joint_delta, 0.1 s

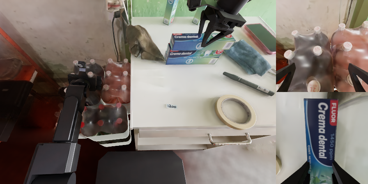R joints -103 43 110 -91 -90 46 64, 545 -180 99, -2 20 -98, 100 3 -1, 33. L joints 6 -9 0 86 0 0 -34, 609 272 -172, 84 9 -53, 1 -99 -15, 99. Torso joints 80. Base. Camera 218 25 341, 51 -1 -86, -1 -100 1

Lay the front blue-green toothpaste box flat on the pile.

R504499500502509500494494 L500500500500500500500499
